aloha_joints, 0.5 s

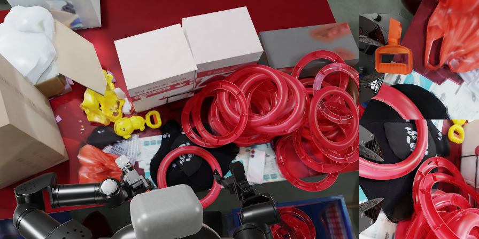R joints 32 -23 -6 -143 -13 60 14, 335 -233 93, 63 24 -74, 37 -93 1, 70. L joints -50 55 -93 -135 146 -29 77, 220 122 76, -9 -5 -99, 57 -82 -1, 51. Camera 79 -40 1384, 35 0 -94, 0 -100 0
[-0.874, 0.967, -1.622, -2.359, 2.540, -0.510, 1.344, 0.55, 0.564, -0.397, -0.098, -2.496, -0.218, 1.051, 0.245, 0.76]

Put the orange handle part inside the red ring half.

[-0.931, 0.961, -1.639, -2.398, 2.569, -0.537, 1.369, 0.09, 0.564, -0.397, -0.098, -2.496, -0.218, 1.051, 0.245, 0.76]
